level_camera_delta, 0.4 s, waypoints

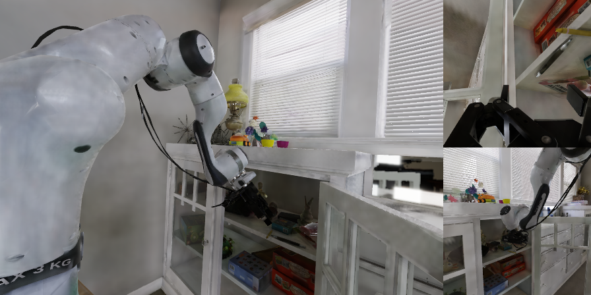R 214 277 723, 64 73 -23, 36 -2 93, 77. Camera 373, 0 0 100, 100 -6 0

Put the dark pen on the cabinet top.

R553542520506507487499
